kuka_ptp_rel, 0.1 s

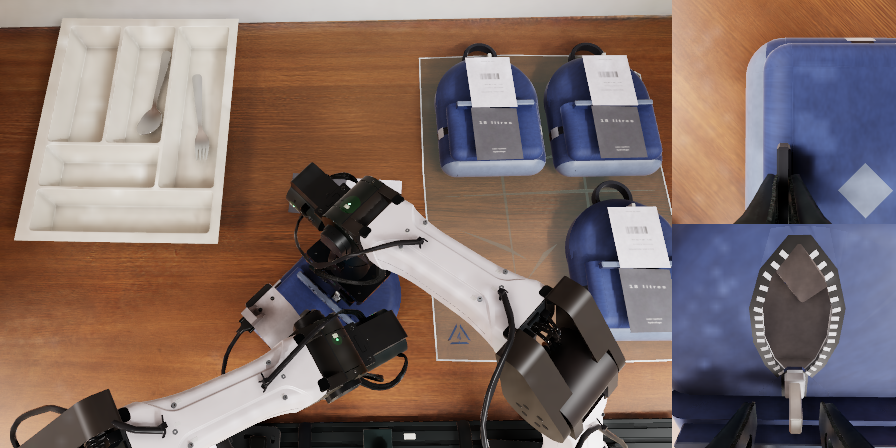R joints 49 118 94 -66 -11 89, 238 71 91, -15 14 -98, -66 -75 -1, 32. L joints -59 78 45 -64 -25 -109, 153 138 88, 27 33 -90, 76 -65 -1, 6. Camera 59 55 896, 32 3 -95, 5 -100 -2

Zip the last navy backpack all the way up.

R: PTP_REL {A1 0.02, A2 0.01, A3 -0.08, A4 0.01, A5 0.00, A6 0.03}
R: GRIP(32.1)
L: GRIP(0.0)
